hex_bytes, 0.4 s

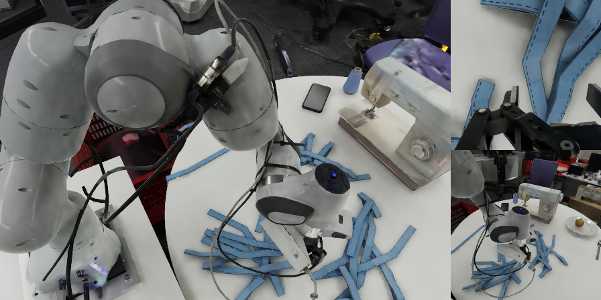R 192 822 331, -2 100 0, -53 -1 85, 77. Camera 843, 0 77 64, 100 0 0

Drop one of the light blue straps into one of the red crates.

80880686A8008008001B3
